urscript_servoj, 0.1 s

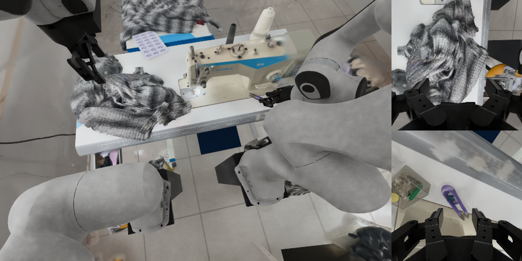R joints -66 4 32 -165 100 151 -25, 295 -366 40, 50 27 -83, -48 88 0, 44. L joints 1 -40 0 -152 0 113 45, 340 234 320, 3 0 -100, -100 -1 -3, 85. Camera -6 34 660, 31 -6 -95, -20 -98 0
servoj([-1.1533, 0.0667, 0.5520, -2.8811, 1.7402, 2.6438, -0.4349]) # right
rq_move(122) # right
servoj([0.0105, -0.7048, -0.0005, -2.6582, -0.0053, 1.9782, 0.7925]) # left
rq_move(0) # left

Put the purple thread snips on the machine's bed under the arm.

servoj([-1.1534, 0.0796, 0.5498, -2.8737, 1.7365, 2.6435, -0.4325]) # right
rq_move(121) # right
